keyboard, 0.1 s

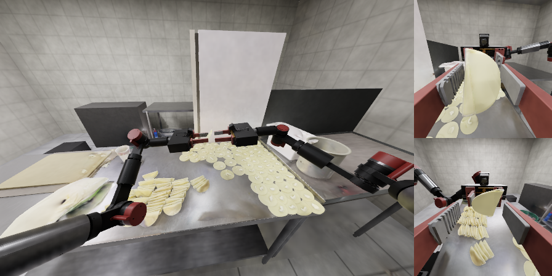R 48 261 468, -99 12 -1, -1 0 100, 56. L -7 269 472, 99 -12 0, 0 0 -100, 47. Base. Camera 583, 0 50 87, 100 0 0

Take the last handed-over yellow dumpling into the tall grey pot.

L> x2 B 1 -2 0.5
